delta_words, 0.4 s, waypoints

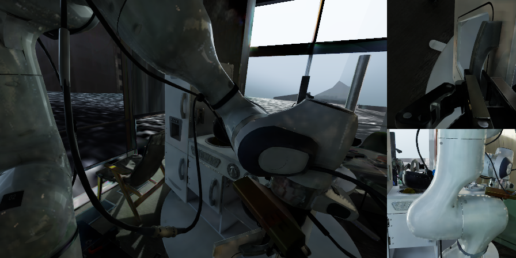R 193 354 295, -5 99 14, -33 -15 93, 16. Camera 687, 1 24 97, 100 -4 0

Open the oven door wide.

R left 3 up 5 tipaway 1 open 12
